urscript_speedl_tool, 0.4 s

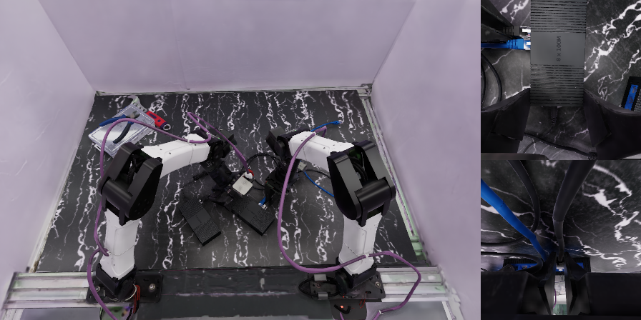R 96 827 372, -13 98 -18, 77 -2 -64, 10. L -13 815 364, 57 68 -46, -62 -1 -78, 65. Camera 843, 0 84 53, 100 0 0

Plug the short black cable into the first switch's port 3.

speedl(in_tool([-0.075, 0.023, -0.002, -0.08, -0.28, -0.01]), a=5) # right
rq_move(255) # right
speedl(in_tool([-0.002, -0.032, -0.009, 0.12, -0.01, 0.07]), a=5) # left
rq_move(137) # left
